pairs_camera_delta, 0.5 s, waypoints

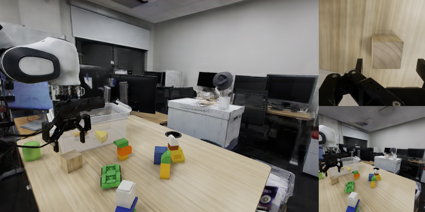R -309 140 535, -5 97 23, -59 15 -79, 82. Camera 356, 5 -97 -23

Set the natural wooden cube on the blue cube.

position x=-2 y=+55 z=+13 rotation rx=-0.1 ry=+0.0 rz=+0.0 grip=-1
